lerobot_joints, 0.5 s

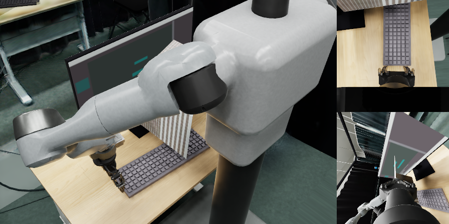R joints -21 -9 -62 118 133 -3 -36, 377 -214 370, 64 72 -26, 1 -35 -94, 2. L joints 4 -42 80 -84 -12 27 34, 345 237 15, -1 -11 -99, -100 9 0, 78. Camera -330 579 1044, 55 -50 -67, -68 -74 -1
{"right_j1.pos": -21.2, "right_j2.pos": -8.7, "right_j3.pos": -62.1, "right_j4.pos": 117.9, "right_j5.pos": 133.0, "right_j6.pos": -2.8, "right_j7.pos": -35.7, "right_grip.pos": 3, "left_j1.pos": 4.2, "left_j2.pos": -42.3, "left_j3.pos": 79.5, "left_j4.pos": -84.3, "left_j5.pos": -11.8, "left_j6.pos": 27.2, "left_j7.pos": 33.6, "left_grip.pos": 87}

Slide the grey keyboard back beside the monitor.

{"right_j1.pos": -21.2, "right_j2.pos": -8.7, "right_j3.pos": -62.1, "right_j4.pos": 117.9, "right_j5.pos": 133.0, "right_j6.pos": -2.8, "right_j7.pos": -35.7, "right_grip.pos": 0, "left_j1.pos": 5.8, "left_j2.pos": -46.8, "left_j3.pos": 77.9, "left_j4.pos": -86.5, "left_j5.pos": -13.8, "left_j6.pos": 33.3, "left_j7.pos": 32.0, "left_grip.pos": 86}
